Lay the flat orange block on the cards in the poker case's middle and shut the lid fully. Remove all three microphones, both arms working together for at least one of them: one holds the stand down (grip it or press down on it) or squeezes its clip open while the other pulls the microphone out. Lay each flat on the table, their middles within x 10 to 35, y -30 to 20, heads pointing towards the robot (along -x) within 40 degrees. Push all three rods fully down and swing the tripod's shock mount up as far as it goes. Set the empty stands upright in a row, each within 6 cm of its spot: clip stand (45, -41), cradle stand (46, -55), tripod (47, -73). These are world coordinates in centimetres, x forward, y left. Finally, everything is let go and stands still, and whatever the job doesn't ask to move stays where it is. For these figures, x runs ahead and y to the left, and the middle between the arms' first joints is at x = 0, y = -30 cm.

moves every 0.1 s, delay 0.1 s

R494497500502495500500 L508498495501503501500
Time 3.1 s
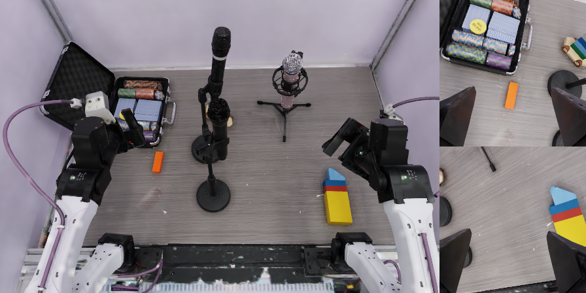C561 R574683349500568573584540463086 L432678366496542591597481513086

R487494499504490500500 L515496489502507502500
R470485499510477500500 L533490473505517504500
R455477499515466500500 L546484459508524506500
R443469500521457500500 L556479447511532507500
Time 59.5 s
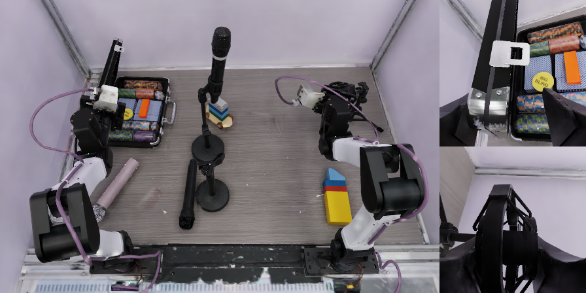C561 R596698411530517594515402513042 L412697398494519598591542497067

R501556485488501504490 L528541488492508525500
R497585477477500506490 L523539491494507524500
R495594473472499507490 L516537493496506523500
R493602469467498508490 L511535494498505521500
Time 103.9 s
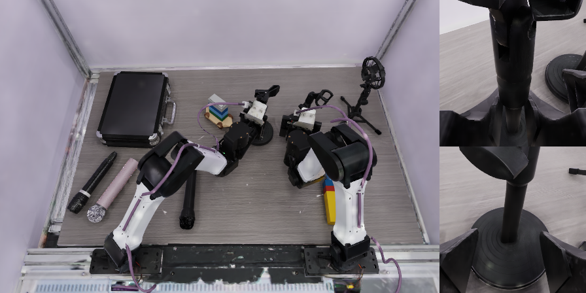C561 R564729403529511595596494472070 L532718405551505586586500449024

R502457462507504504500 L505512497498502502490
R509453473507506504500 L504513497497502502490
R510470484504505503500 L504513496497502503540
R507490488499503501500 L504513496497502503540
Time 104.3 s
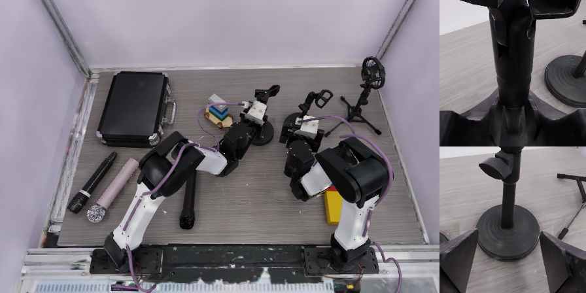C561 R564714393530504595595500470070 L533718405551504586586499449025

R503506490496502500500 L504512496497502503540
R502511490495501499500 L503509497497501502511
R502508491496501500500 L503505498498500501507
R501507492497501500500 L502504498
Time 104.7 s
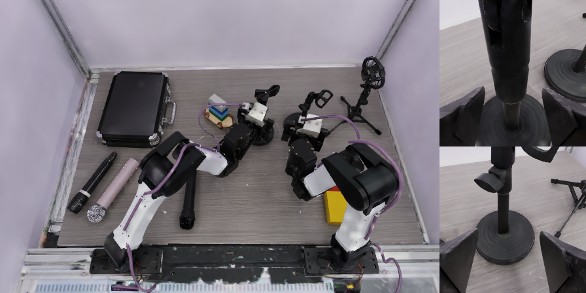C561 R564714392531504595595499469070 L533721404552506585585500448068

R501506492497500500500 L503503498
R500505492 L502503498
R500505492 L502503498
R500505492 L502503498
R500505492 L502503498
R500505492 L499503493
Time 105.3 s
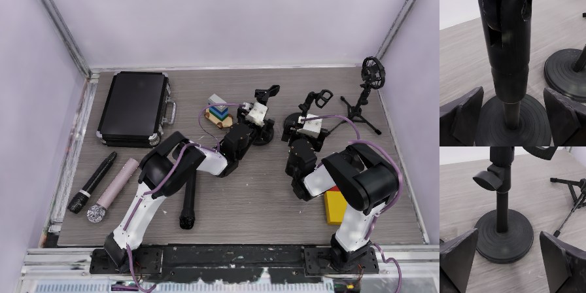C561 R565715392532505595595498469070 L533721404552506585585500448069

R500503494 L496503488
R500499497 L487502474
R499498498 L478502462
R499497498 L469488453
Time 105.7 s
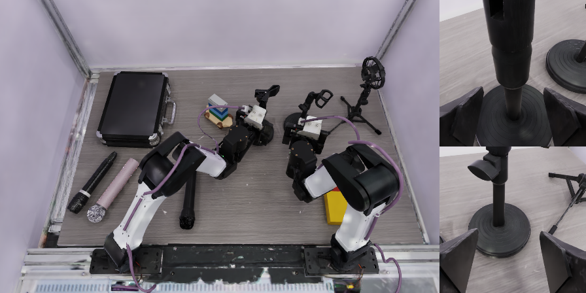C561 R565716390532507595595496469070 L529729399552513584585502447069

R499497499 L468463452504499495500
R499497499 L470444463507498492500
R499497499 L470438475508496491500
R499497499 L480451488507496492500
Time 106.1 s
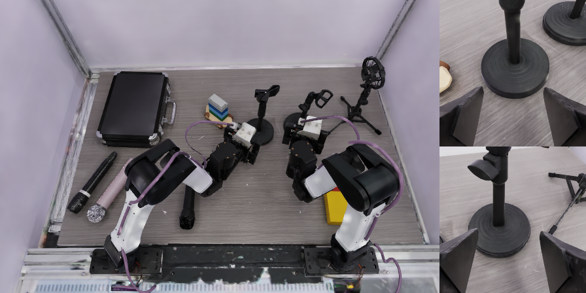C561 R565717390532507595595496469070 L520723386553513584584502446069

R499497499 L487470493504496494500
R499497499 L493486496502497496500
R499497499 L494494496
R499498499 L494493496
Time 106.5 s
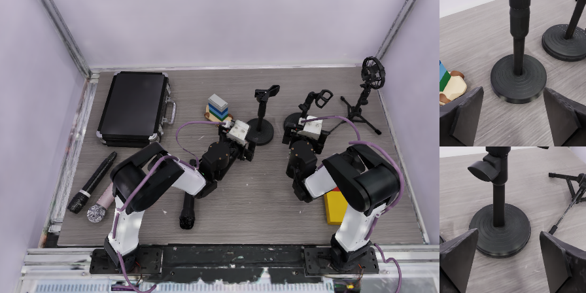C561 R565716390532507595595497468070 L518717385552509585585501447069

L495493496
L495493496
L495493496
L495493496
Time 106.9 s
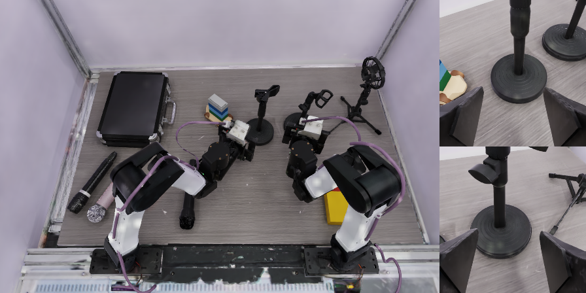C561 R565716390532507595595498468070 L518717385552509585585501447069

L495493496
L495492497
L497490499501499497500
L500489499502500497500
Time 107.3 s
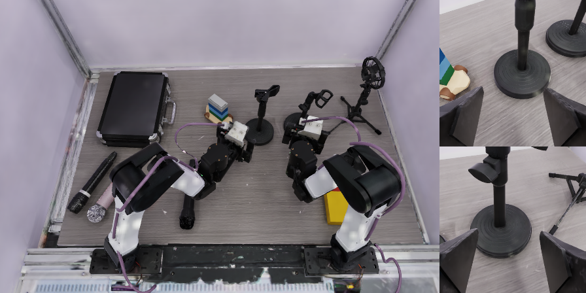C561 R565716390532507595595498468070 L516718385551510586586502449069

L501491499
L501494499
L501495499
L501495499
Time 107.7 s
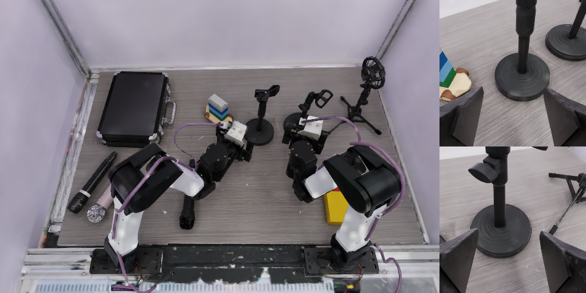C561 R565716390532507595595498468070 L516716385551508586586501449069

L501495499
L501495499
L501495499
L501496499
L501497499
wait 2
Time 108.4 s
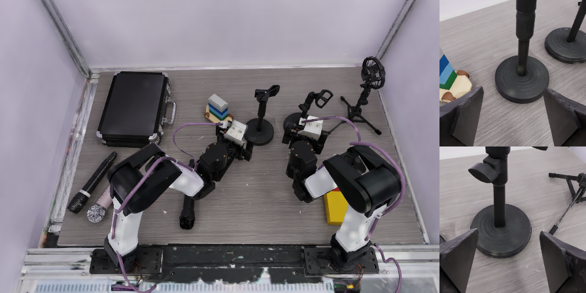C561 R565716390532507595595498468070 L516715385551507586586501449069

hold
hold
hold
hold
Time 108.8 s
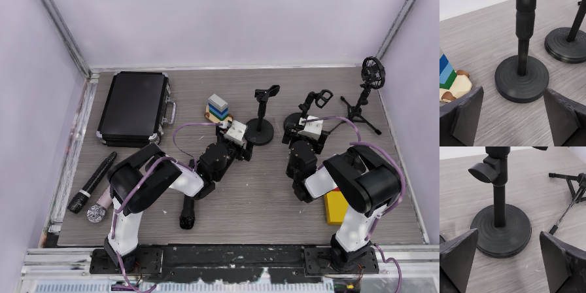C561 R565716390532507595595498468070 L516715385551507586586501449069

hold
hold
hold
hold
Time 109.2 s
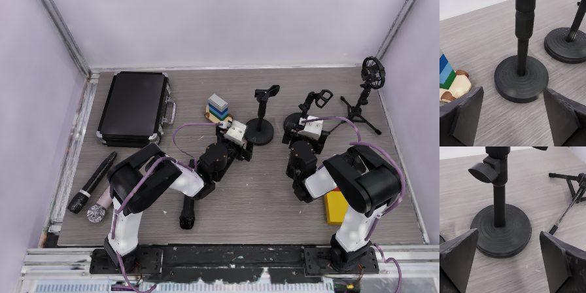C561 R565716390532507595595498468070 L516715385551507586586500449069

hold
hold
hold
hold
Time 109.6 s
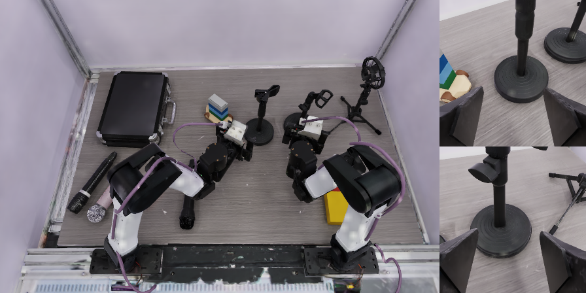C561 R565716390532507595595498468070 L516715385551507586586500449069

done
